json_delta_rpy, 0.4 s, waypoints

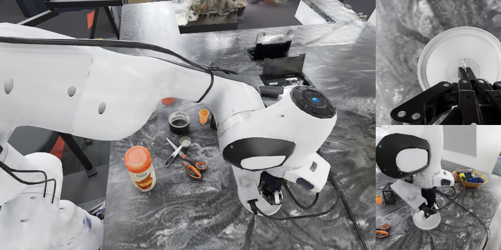R 547 -132 127, 3 -1 -100, 22 98 0, 3. Camera 284 -285 697, 21 59 -78, 94 -33 0

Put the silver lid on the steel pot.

{"arm": {"position": {"x": 64.4, "y": 69.9, "z": -17.6}, "rotation": {"roll": 0.3, "pitch": 2.0, "yaw": 2.0}, "grip": 0.00}}
